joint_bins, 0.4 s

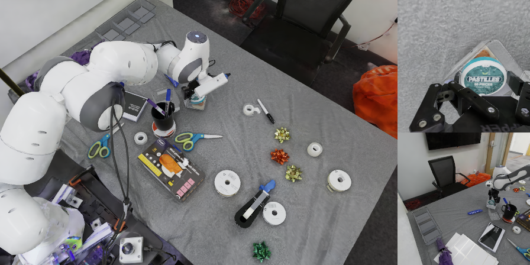R joints 1 51 0 -83 0 134 -75, 717 8 48, 0 0 -100, -96 28 0, 82. Camera 193 -443 1052, 35 29 -89, 64 -77 0

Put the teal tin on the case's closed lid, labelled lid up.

128 130 128 128 128 130 128 238
